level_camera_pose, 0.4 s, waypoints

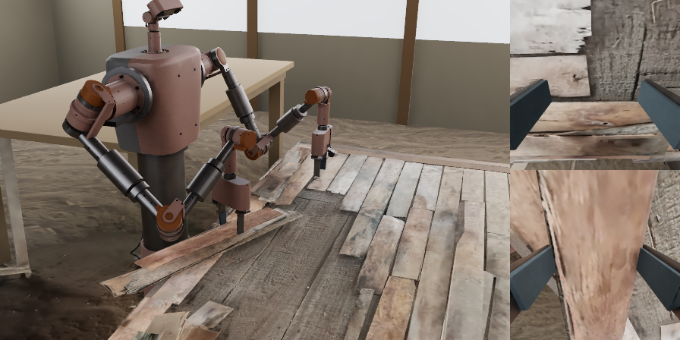R -71 784 1653, 2 100 2, 69 0 -72, 71. L 244 775 2126, -2 100 -1, -36 -2 -93, 78. Camera 864, 0 34 94, 100 0 0
R482696663502600502569500428071 L561694781498600499464498407078

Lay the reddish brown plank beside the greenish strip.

R510678646506600503576497436030
